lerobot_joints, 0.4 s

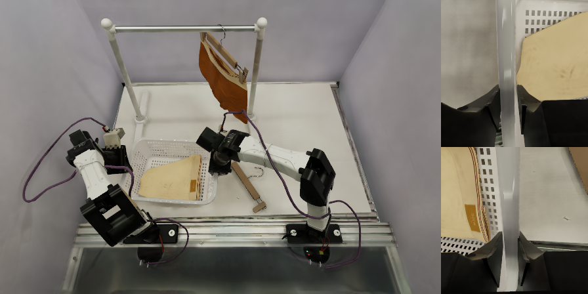R joints 60 110 95 -58 8 65, 203 63 128, 25 18 -95, -8 -97 -21, 18. L joints 37 74 57 -60 27 33, 216 398 130, 43 -23 -87, -3 -97 24, 18. Camera -169 39 971, 50 1 -87, 0 -100 -1
{"right_j1.pos": 59.7, "right_j2.pos": 110.0, "right_j3.pos": 95.0, "right_j4.pos": -58.0, "right_j5.pos": 7.7, "right_j6.pos": 65.1, "right_grip.pos": 20, "left_j1.pos": 37.3, "left_j2.pos": 73.9, "left_j3.pos": 57.5, "left_j4.pos": -60.0, "left_j5.pos": 26.8, "left_j6.pos": 33.0, "left_grip.pos": 20}

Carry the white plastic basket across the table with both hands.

{"right_j1.pos": 58.4, "right_j2.pos": 118.2, "right_j3.pos": 97.9, "right_j4.pos": -51.3, "right_j5.pos": 3.5, "right_j6.pos": 61.6, "right_grip.pos": 0, "left_j1.pos": 42.7, "left_j2.pos": 81.1, "left_j3.pos": 51.8, "left_j4.pos": -50.3, "left_j5.pos": 30.7, "left_j6.pos": 37.8, "left_grip.pos": 0}
